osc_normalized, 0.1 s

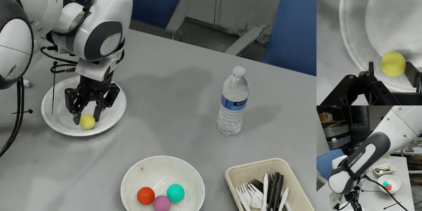R 582 246 40, -30 11 -95, 89 -33 -33, 53. Camera 105 -353 835, 56 43 -71, 61 -79 0

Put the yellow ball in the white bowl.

[0.000, 0.000, 0.000, 0.000, 0.000, 0.000, -0.17]
